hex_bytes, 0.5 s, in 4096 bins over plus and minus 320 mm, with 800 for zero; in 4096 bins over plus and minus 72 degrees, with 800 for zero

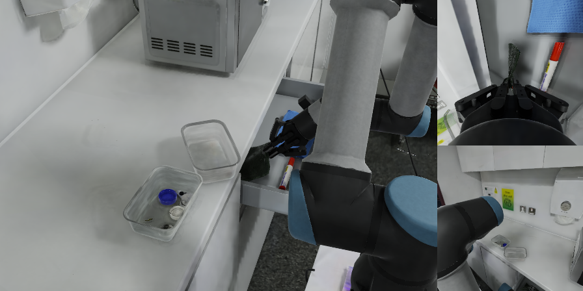R 141 880 1045, -73 69 -2, 67 70 -23, 9. Camera 786, 0 64 77, 100 0 0

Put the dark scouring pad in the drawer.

7F78007DD8047FE800867
